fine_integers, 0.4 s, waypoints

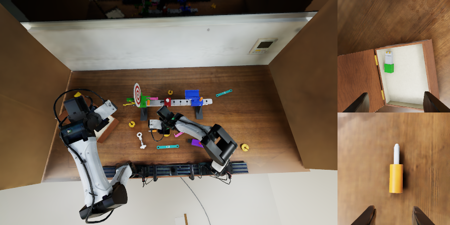R 245 88 53, -1 50 -86, 100 2 0, 30. L 266 349 296, 50 19 -84, -61 -61 -51, 44. Camera 40 22 909, 35 0 -94, -3 -100 -1
24546,8808,5346,-19081,-19394,-5186,2952,26569,34908,29573,-24474,11006,-5560,4358

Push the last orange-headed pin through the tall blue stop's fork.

24761,11282,1280,-19176,-19322,-5193,2902,26578,34883,29573,-24488,10989,-5561,4452
